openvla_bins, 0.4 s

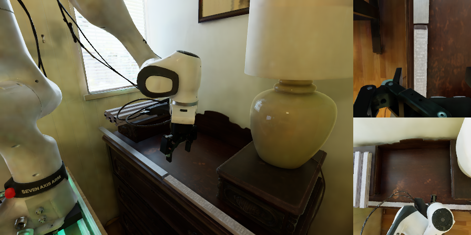R 6 137 613, -7 90 43, 72 -25 65, 88. Camera 463, -1 -94 -35

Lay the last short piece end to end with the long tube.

127 128 128 128 128 128 255
